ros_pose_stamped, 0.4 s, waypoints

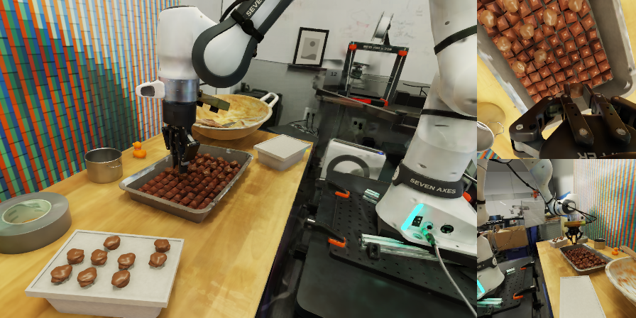R 543 188 100, -2 0 -100, -92 40 2, 23. Camera 194 665 417, 34 -83 -44, -90 -42 11
pose: {position: {x: 0.5425, y: 0.1877, z: 0.0998}, orientation: {x: 0.549, y: -0.836, z: -0.008, w: 0.008}}
gripper: {position: 0.0226}

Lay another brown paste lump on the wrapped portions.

pose: {position: {x: 0.5339, y: 0.1178, z: 0.0515}, orientation: {x: 0.550, y: -0.835, z: 0.000, w: 0.001}}
gripper: {position: 0.0225}
